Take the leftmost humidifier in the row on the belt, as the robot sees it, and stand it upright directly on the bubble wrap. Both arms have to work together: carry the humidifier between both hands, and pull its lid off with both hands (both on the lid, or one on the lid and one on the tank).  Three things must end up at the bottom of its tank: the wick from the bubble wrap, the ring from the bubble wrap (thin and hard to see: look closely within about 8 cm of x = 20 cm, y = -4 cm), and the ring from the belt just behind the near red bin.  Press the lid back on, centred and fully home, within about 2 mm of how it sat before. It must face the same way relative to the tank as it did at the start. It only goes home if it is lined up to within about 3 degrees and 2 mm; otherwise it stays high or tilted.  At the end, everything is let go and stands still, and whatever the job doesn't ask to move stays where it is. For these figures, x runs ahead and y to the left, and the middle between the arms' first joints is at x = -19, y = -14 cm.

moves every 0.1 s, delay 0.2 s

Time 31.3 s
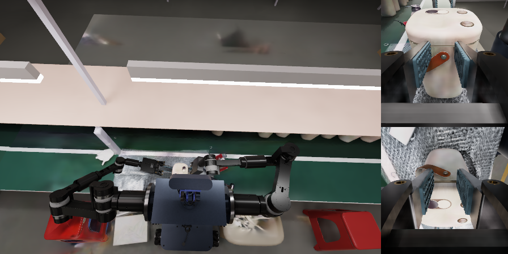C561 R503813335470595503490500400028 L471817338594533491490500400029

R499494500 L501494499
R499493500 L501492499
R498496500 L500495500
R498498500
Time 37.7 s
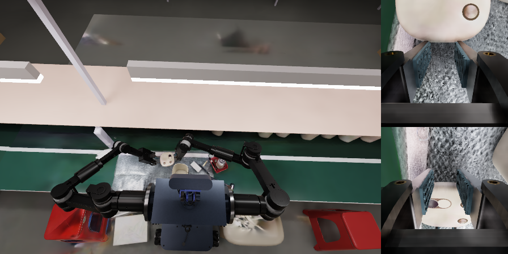C561 R475839370470595495518501402028 L442841363542590508519499402029

R498514499 L502513500499501506500
R499514499 L503513500499501506500
R499514499 L503512499498500507500
R498513499 L502511499499500506500
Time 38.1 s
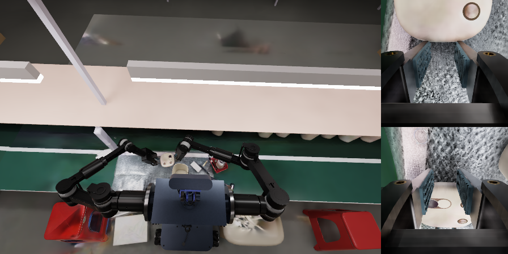C561 R475845370470595495518501402028 L442847364533594506518500402029

R498512499 L502510500499501505500
R498509499 L502508500499501504500
R499506499 L503506500
R499504499 L502504500
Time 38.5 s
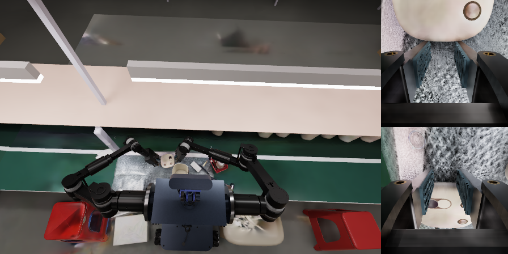C561 R475850370471595495518501402028 L442851364525597505518500402029

R499503499 L502503500
R499502500 L501503500
R500502500 L499502499
R501502500 L498501499
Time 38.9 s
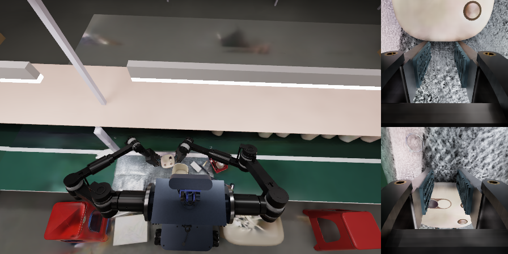C561 R475852370470595495518501402028 L442852364525597505518500402029

R503501500 L498501499
R504500501 L497501499
R504500501 L496500499
R504500501 L495499499
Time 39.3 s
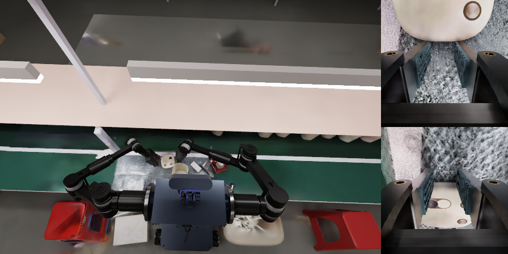C561 R476852369470595495518501402028 L442853363525597505518500402029

R505497501 L495497499
R505494501 L496494499
R504489502 L496489499
R505485502 L495485499
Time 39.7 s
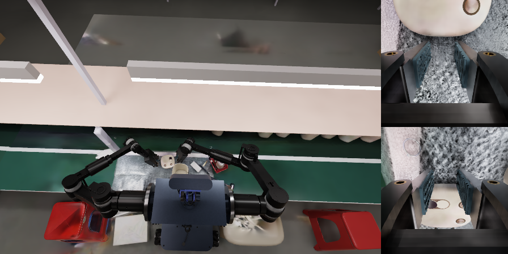C561 R477851369469595495518501402028 L440852363526597505518500402029

R503490501 L496490500
R501497501 L499497500
hold
hold
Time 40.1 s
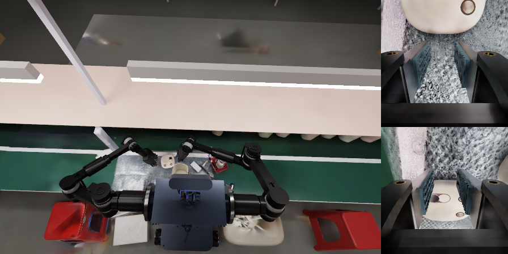C561 R478847370469595495518501402028 L439848363526597505518500402029

hold
R501501502500503499500
R502504509499510497500
R503508517499519496500
R503509520500524496500
R504508520501524497500
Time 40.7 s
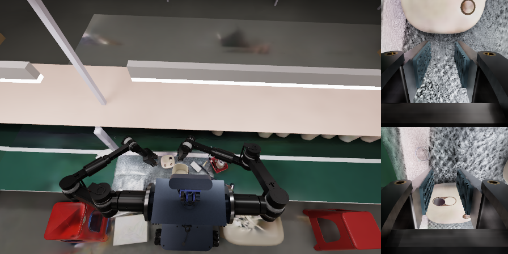C561 R480848374472596499501499400028 L439848363526597505518500402029

R503506518501520497500
R502504511501512498500
R500502504500505500500
hold
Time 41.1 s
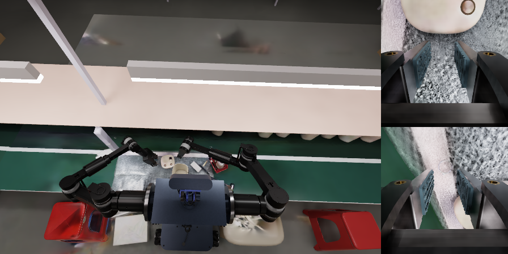C561 R481851381477597507472501404028 L439848363526597505518500402029

hold
hold
hold
R500501499500500500505
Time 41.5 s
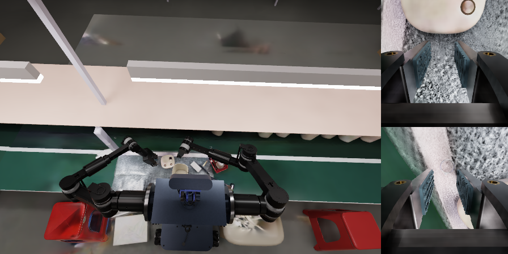C561 R481851381477597507472500404028 L439848363526597505518500402029

R500501499500500500505
R500502499
R500502499
R500502499
R500502499
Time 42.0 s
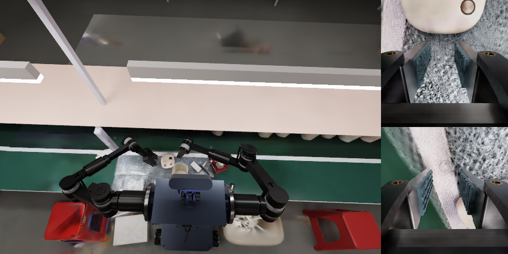C561 R481852381477597507471500404031 L439848363526597505518500402029

R500503499
R500503499
R500502499
R500502499
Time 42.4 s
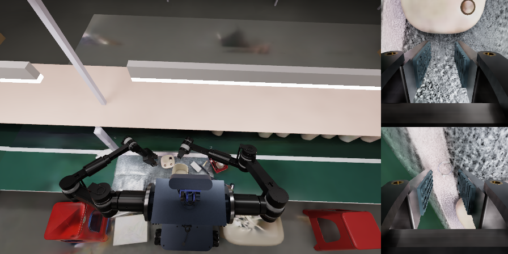C561 R481853380477597507472500404031 L439848363526597505518500402029

R500503500
R500502500
R500502499
R500502499
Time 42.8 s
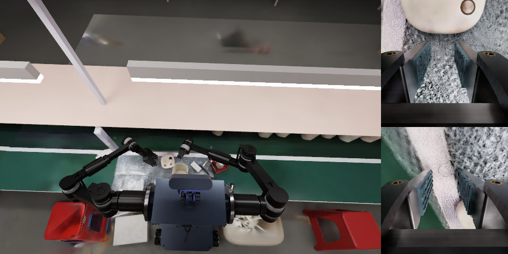C561 R481854380477597507471500404031 L439848363526597505518500402029

R500502500
R500502500
R500502500
R500500500
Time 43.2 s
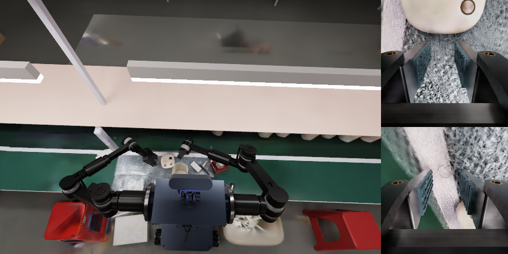C561 R481854380477597507471500404031 L439848363526597505518500402029

R500500500
R500500500
R501499500
R501498499
hold
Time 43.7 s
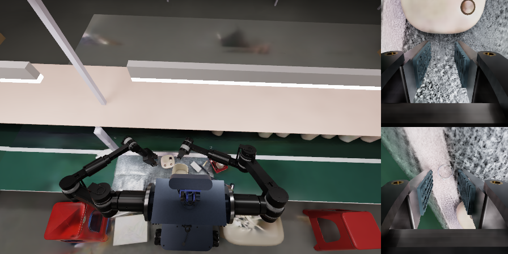C561 R481854380477597507471500404031 L439848363526597505518500402029

R500500500500500500483
R500501500500500500483
R500495500500500500488
R501490500
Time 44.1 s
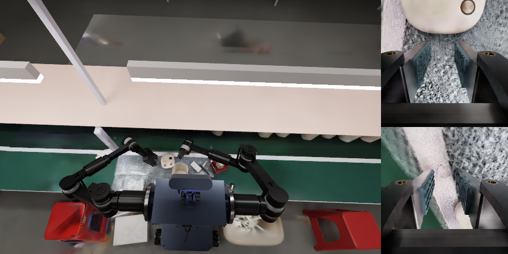C561 R481854380477597507472500404016 L439848363526597505518500402029

R502473489500492498500
R504458477500485496500
R505452474500483495500
R506452474500482495500
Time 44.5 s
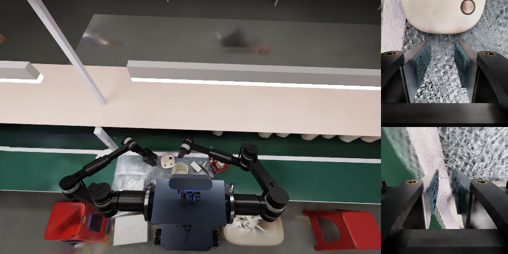C561 R482844375479598504482500402016 L439848363526597505518500402029

R506452473500482496500
R505452473500482496500
R505452473501482495500
R505451473501482495500
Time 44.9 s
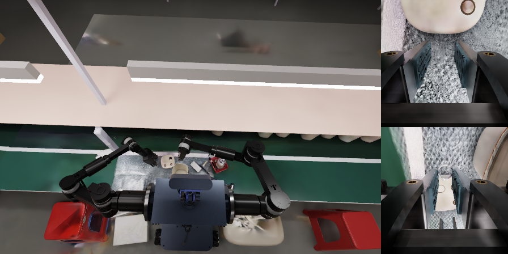C561 R484824363485599498509500400016 L439848363526597505518500402029

R503472484500490497500
R500492497
hold
hold
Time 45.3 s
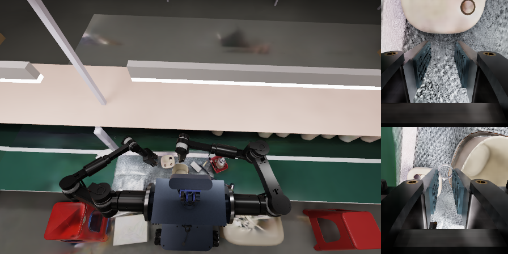C561 R485811356490599497525499403016 L439848363526597505518500402029

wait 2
R500500487501492499500
R500500460504475495500
R502500442505463492500
R502500452504470494500
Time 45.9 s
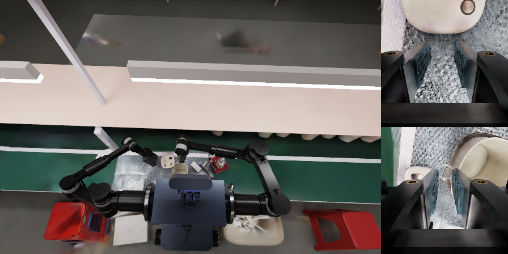C561 R485811349494600498541501409016 L439848363526597505518500402029

R501499479502487497500
R501500496
R500500500
hold
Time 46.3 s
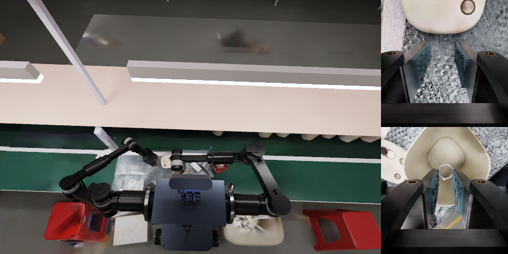C561 R485811336500600500564500423016 L439848363526597505518500402029

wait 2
R501506499
R502512498
R502514497
R501511498
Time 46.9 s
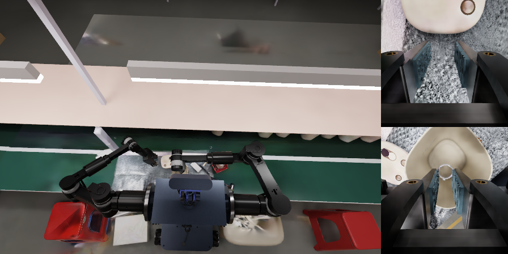C561 R485813336500600501564500423016 L439848363526597505518500402029

R500511499
R500513499
R500514499
R500515499
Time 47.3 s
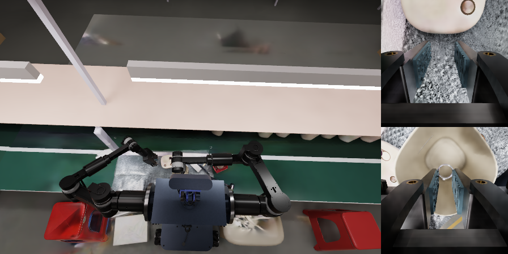C561 R485818336500600501564500423016 L439848363526597505518500402029

R501515499
R501514499
R500513500
R500514500
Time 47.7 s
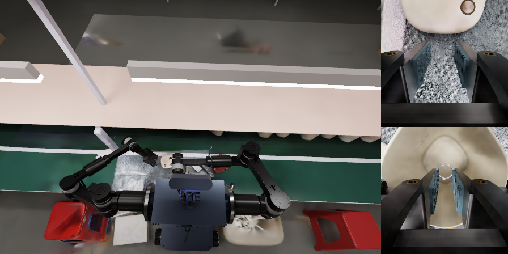C561 R486824335500600501564500423016 L439848363526597505518500402029

R500514499
R500514499
R500514500
R500515500
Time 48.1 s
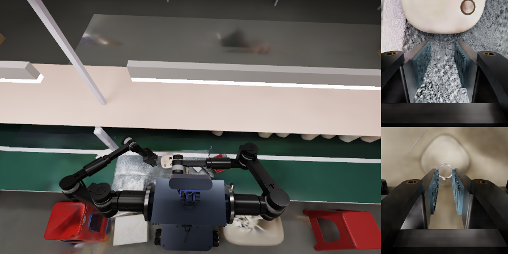C561 R486830336500600501564500423016 L439848363526597505518500402029

R500515499
R500513499
R500513499
R500514499
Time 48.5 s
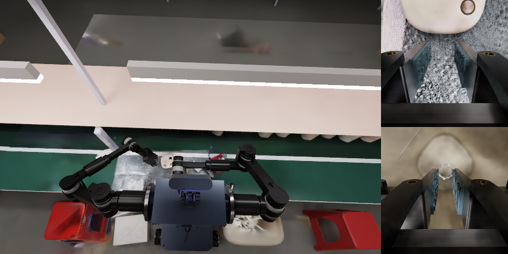C561 R486836336501600500564500423016 L439848363526597505518500402029

R500514499
R500514500
R500514500
R500513499
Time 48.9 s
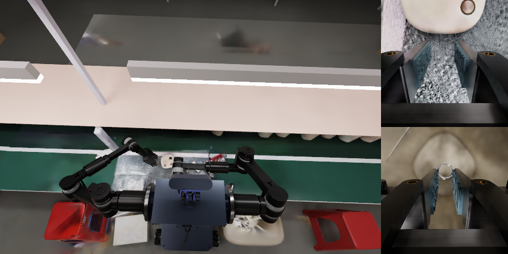C561 R487842336501600500564500423016 L439848363526597505518500402029

R500513499
R500514499
R500515500
R500509500
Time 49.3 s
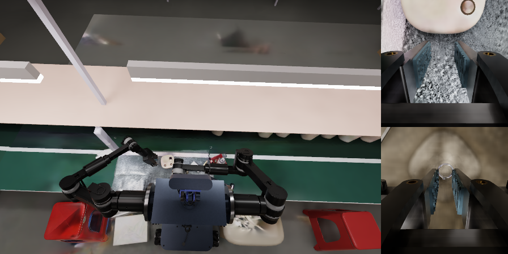C561 R487848336501600500564500423016 L439848363526597505518500402029

R500502499500500500507
R500500499500500500507
R500500500500500501506
hold
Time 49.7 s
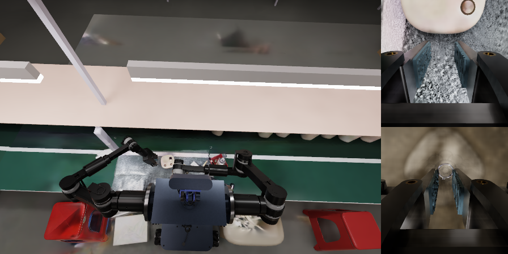C561 R487850336501600500564500423020 L439848363526597505518500402029

hold
hold
R499484500
R499468500
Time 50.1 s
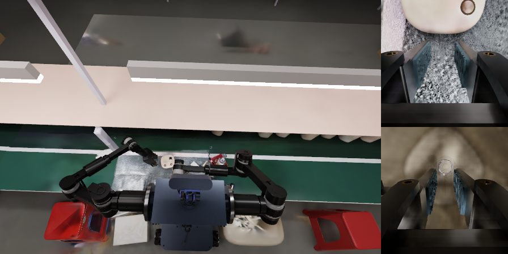C561 R487850336500600500564500423021 L439848363526597505518500402029

R499457501
R500451501
R500450502
R500451503
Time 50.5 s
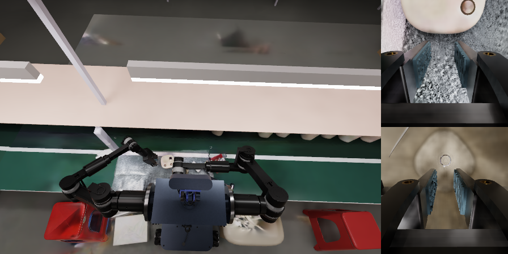C561 R486833335499600500564500423021 L439848363526597505518500402029

R500453502501500500512
R499455502501500500512
R513462516503495498509
R527469529505489496500
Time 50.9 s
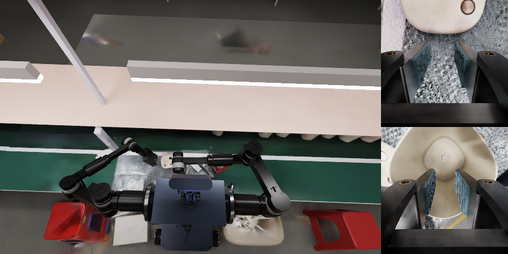C561 R486814335500600500564500423030 L439848363526597505518500402029

R519483520504493498500
R505495506
hold
hold
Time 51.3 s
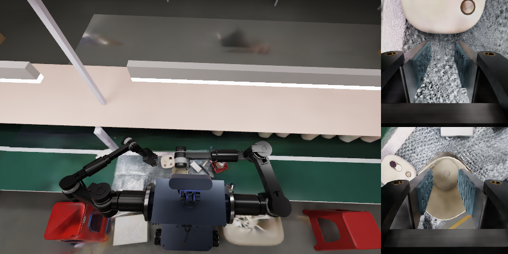C561 R493806343503600505571502430031 L439848363526597505518500402029

hold
R500501504
R501504517501498502500
R503510534503496504500
R508517549504495504500
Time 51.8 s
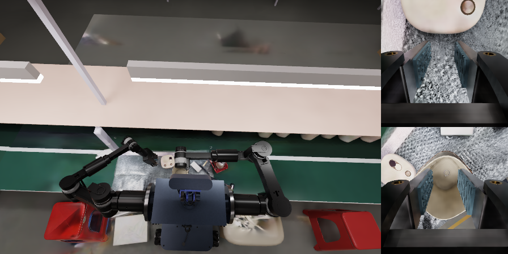C561 R493806345502600506572503431031 L439848363526597505518500402029

R516524559505494504500
R526532566507492503500
R539540569508491500500
R550547566508491497500
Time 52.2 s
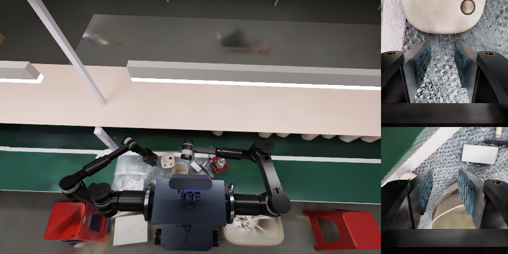C561 R500816369495599514579512440031 L439848363526597505518500402029

R560552560508490495500
R567554551507489492500
R569553540506489490500
R566548529505490490500
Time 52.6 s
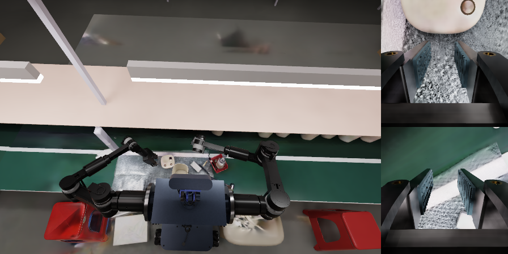C561 R524836394500597525589512457031 L439848363526597505518500402029

R558540519504491491500
R545530511503493492500
R527518505501496495500
R510508502
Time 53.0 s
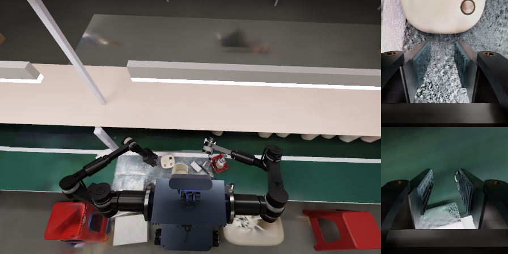C561 R549853403509594532595501470031 L439848363526597505518500402029

R502502501
hold
hold
hold
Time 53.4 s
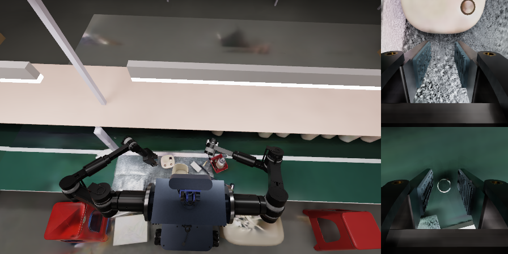C561 R551855403510594532596499471031 L439848363526597505518500402029

R500501500499500501500
R500502499497500501500
R499502500497500501500
R499502500497500501500
R499502499497500501500
R499502500497500501500
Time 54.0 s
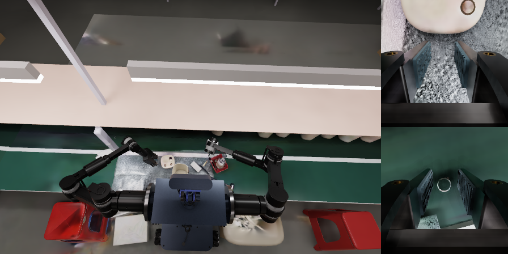C561 R551856403509596528596499471031 L439848363526597505518500402029

R500502500
R500502500498500501500
R499502500497500501500
R499502500
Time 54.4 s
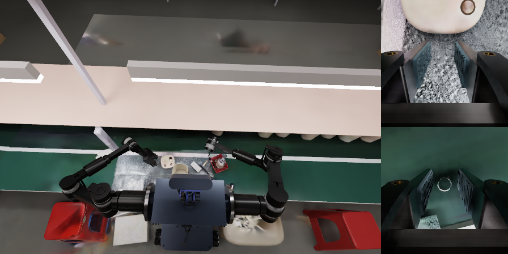C561 R551857403508597525596499472031 L439848363526597505518500402029

R499502500
R500502500
R500502500
R500502500
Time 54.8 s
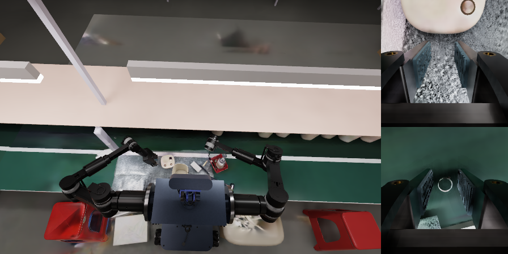C561 R551857403507597523596500471031 L439848363526597505518500402029

R500502500
R500502500
hold
R500502500
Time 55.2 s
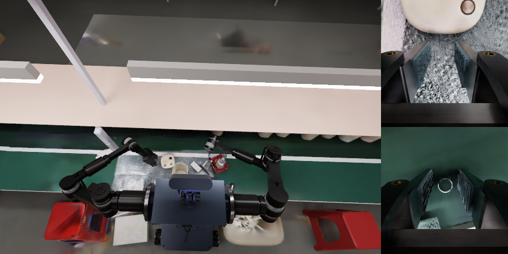C561 R551858404507597523596500471031 L439848363526597505518500402029

R500502499
R499502499
R500500500
hold
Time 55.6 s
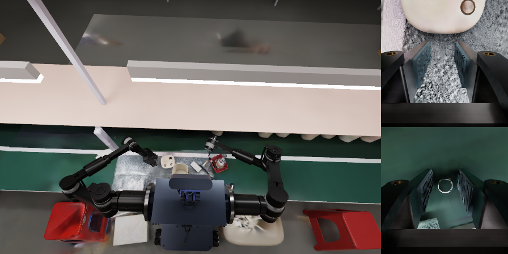C561 R551858404508597524596499472031 L439848363526597505518500402029

hold
hold
R500500499500500500483
R500500499500500500483
R501495500505500498488
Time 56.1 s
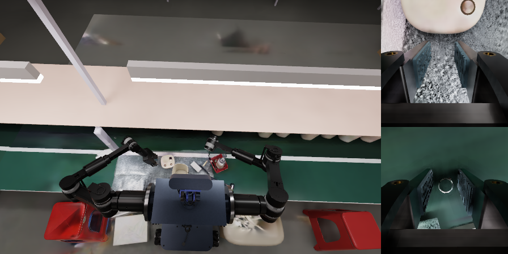C561 R550858404507597524596500472027 L439848363526597505518500402029

R500489500511500497500
R487476488506496498500
R476465477500492499500
R471459475499491499500
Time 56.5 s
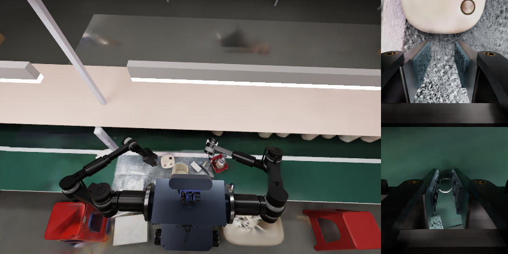C561 R549854401510595531596499473016 L439848363526597505518500402029

R471459475499491499500
R470459475499491500500
R471459475498491500500
R471459474498491499500
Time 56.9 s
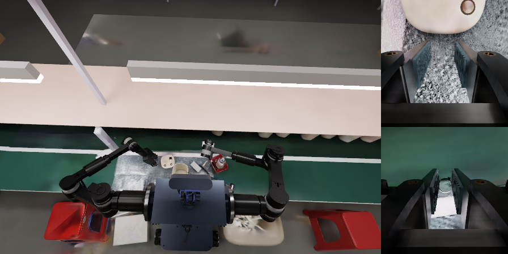C561 R536837391506595531599498486016 L439848363526597505518500402029

R470459474499491499500
R469459474499491499500
R470459474499491499500
R482476485499495500500
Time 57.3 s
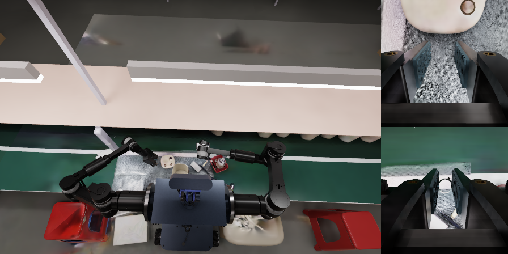C561 R523820381503596528600497499016 L439848363526597505518500402029

R495493496
hold
hold
hold
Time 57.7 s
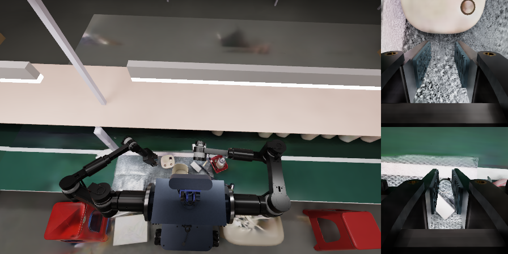C561 R518813377502596528600497504016 L439848363526597505518500402029

R495500495499497499500
R482499483496491498500
R465499466493483498500
R454497452490477497500
R450496441488473497500
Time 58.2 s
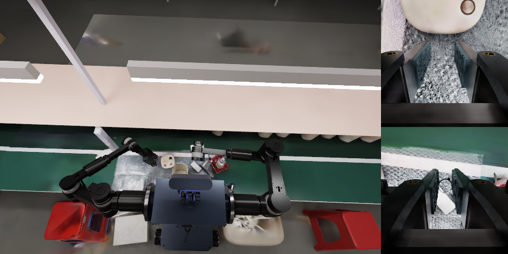C561 R511814370501597522598495518016 L439848363526597505518500402029

R452495435488473497500
R459495437489475497500
R469496447492480498500
R482497466495488499500
